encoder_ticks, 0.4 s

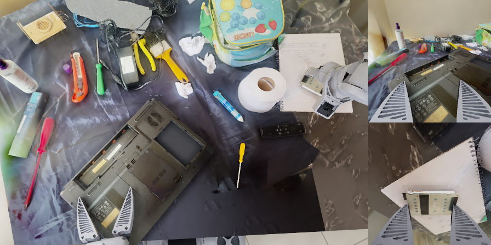R joints 38 -33 -152 -63 -11 16 37, 707 -442 66, 40 -32 -86, 55 83 -5, 100. L joints 129 -11 14 -146 14 22 8, 389 202 56, 89 14 -43, 16 -99 0, 118. Camera 378 29 781, 28 -5 -96, -3 -100 4
2485,1670,317,1332,1923,2229,2468,100,3520,1923,2212,391,2210,2304,2142,118

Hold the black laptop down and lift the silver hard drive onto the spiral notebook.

2472,1673,318,1338,1922,2220,2462,88,3522,1923,2212,396,2210,2304,2143,118
